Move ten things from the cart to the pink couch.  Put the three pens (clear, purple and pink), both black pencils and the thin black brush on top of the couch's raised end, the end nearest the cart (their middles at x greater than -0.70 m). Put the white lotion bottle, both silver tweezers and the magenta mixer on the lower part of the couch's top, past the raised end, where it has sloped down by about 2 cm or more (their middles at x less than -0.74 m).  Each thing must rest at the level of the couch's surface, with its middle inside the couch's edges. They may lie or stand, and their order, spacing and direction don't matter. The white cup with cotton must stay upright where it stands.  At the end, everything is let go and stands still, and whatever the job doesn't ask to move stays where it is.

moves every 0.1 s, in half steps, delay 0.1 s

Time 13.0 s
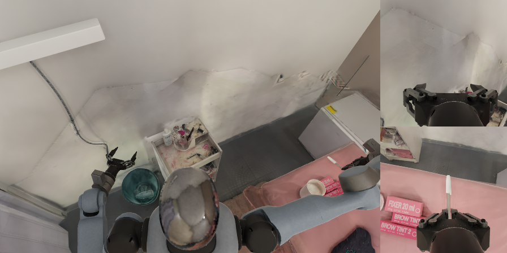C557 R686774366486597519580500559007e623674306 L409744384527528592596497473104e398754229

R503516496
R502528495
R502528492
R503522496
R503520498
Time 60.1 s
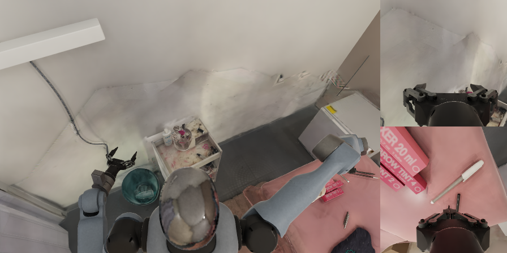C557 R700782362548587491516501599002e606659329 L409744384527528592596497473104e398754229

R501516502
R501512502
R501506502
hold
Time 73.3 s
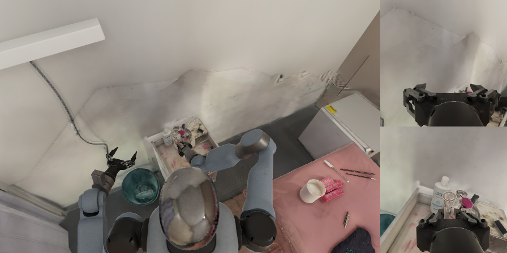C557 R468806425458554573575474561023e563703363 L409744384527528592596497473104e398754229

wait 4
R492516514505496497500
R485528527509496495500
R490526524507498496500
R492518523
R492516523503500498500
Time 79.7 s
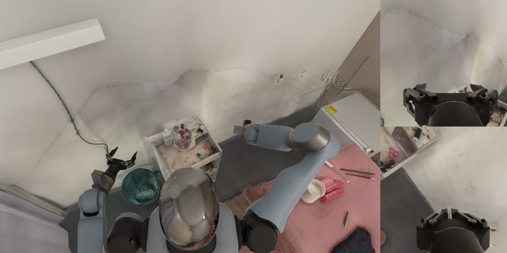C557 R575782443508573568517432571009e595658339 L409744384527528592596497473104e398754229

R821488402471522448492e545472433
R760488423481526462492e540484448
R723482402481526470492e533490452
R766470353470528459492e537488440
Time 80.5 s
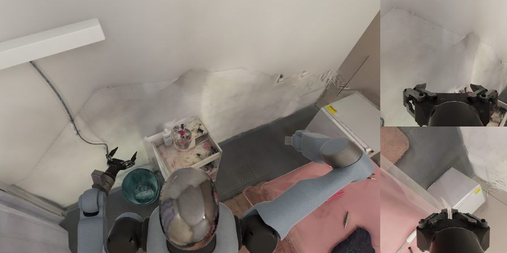C557 R667776399561573530512454588009e608653320 L409744384527528592596497473104e398754229

R625478370481524483492e522504465
R569478431491514489492e511502478
R528490473497506495492e506502490
R507496496
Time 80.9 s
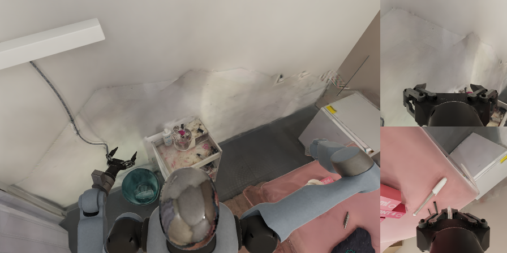C557 R690773376573568511520463591009e613653313 L409744384527528592596497473104e398754229

R503498501
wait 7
R505508497501496511492
R509516495505492520492
R513520490504494516492
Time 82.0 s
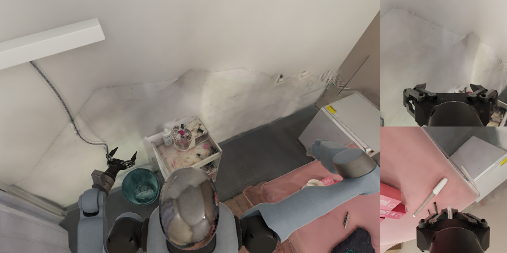C557 R690774376569571514520463591009e614654311 L409744384527528592596497473104e398754229

R507522496502496508492
R502522499503498505492e501508506
R502520499502498503492e499506510
R504516495499498503492
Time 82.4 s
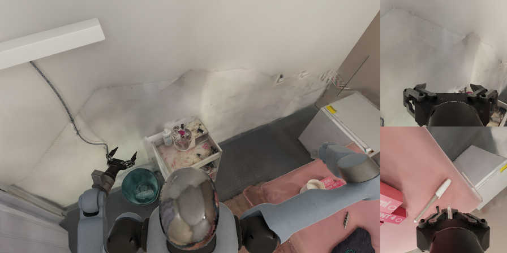C557 R691779375563575517520462590009e616655308 L409744384527528592596497473104e398754229

R503514498500498504492
R503516498
R502516499500498504492
R500512500
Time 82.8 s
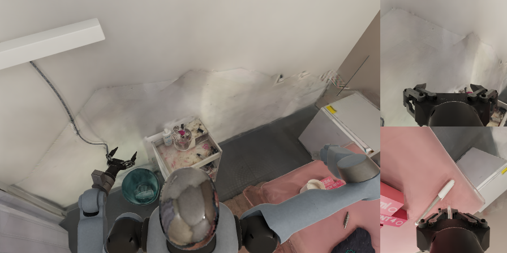C557 R692782375561577518520463591009e616656308 L409744384527528592596497473104e398754229

R502504499
hold
hold
hold
R498502501500500500514
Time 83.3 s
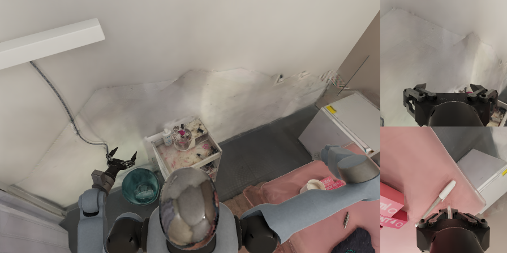C557 R692783375560578518520463591009e617657308 L409744384527528592596497473104e398754229

R498502501500500500514
R500500500500500500511
hold
hold
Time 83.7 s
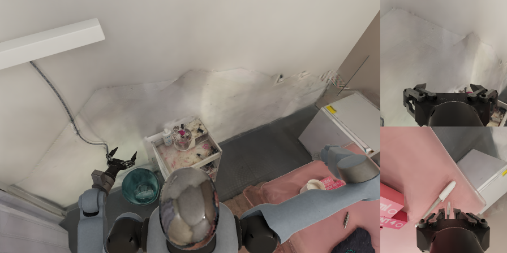C557 R692783375560578518520463591021e617657308 L409744384527528592596497473104e398754229

hold
hold
R486478503
R470456508
R462436535
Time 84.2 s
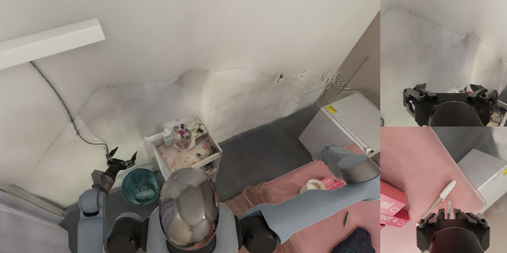C557 R691780375561578518521463591021e616655308 L409744384527528592596497473104e398754229

R465434552
R479458540
R494482517
hold
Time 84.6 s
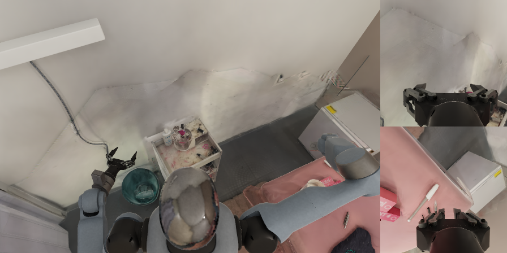C557 R685770382560578518520463591021e612649309 L409744384527528592596497473104e398754229

hold
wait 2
R490500515503498501500e496498505
R457506558507490508500e486496524
R401516618511476515500e472496552
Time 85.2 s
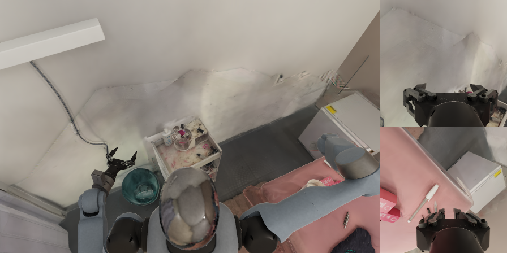C557 R683771384559578520520462590021e611649311 L409744384527528592596497473104e398754229

R341528670515466523500e457502579
R272552699520460535500e444514600
R203574703521456546500e431530614
R306552616511472528500e457524570
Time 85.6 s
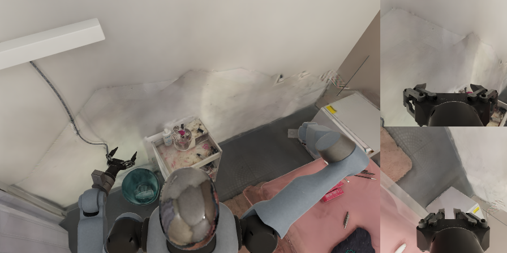C557 R645778420534584542507453588021e602650327 L409744384527528592596497473104e398754229

R268564598511472535500e452538573
R151592613516468562500e430566599
R226566576508472543500e443550573
R233564535505480545500e447562564
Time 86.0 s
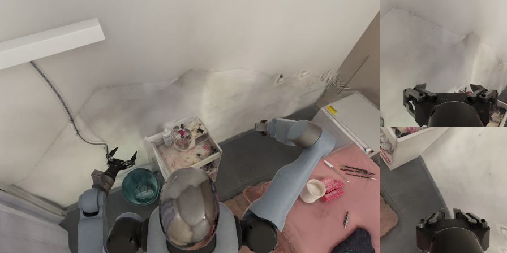C557 R588792443495584554505446584021e590660345 L409744384527528592596497473104e398754229

R147568529510484570500e429592574
R220552504503482551500e442568556
R266538480500492548500e450572542
R235522481500502564500e441590542
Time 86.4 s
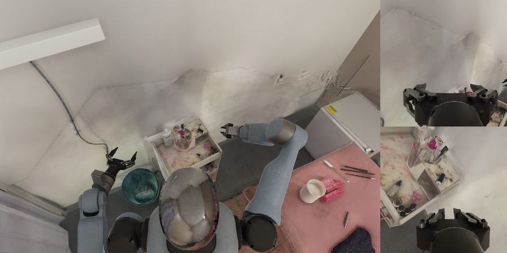C557 R532801448460572556518446582021e578673356 L409744384527528592596497473104e398754229

R284526463495494544500e450568533
R349512468495500535500e462556519
R364498482496508539500e467558514
R370506465494502531500e466550512
